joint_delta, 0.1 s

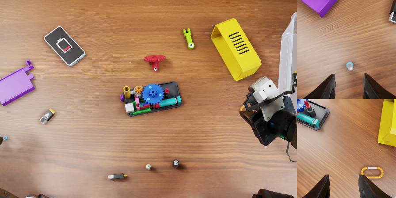R joints -13 54 39 -46 -30 -44, 236 -218 152, 51 39 -76, 60 -80 0, 31. L joints 59 84 42 -41 29 77, 193 417 60, 47 -16 -87, -32 -95 0, 28. Camera 19 35 906, 31 -2 -95, -1 -100 1

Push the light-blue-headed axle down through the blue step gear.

R500500500500500500499 L491513489522506498501
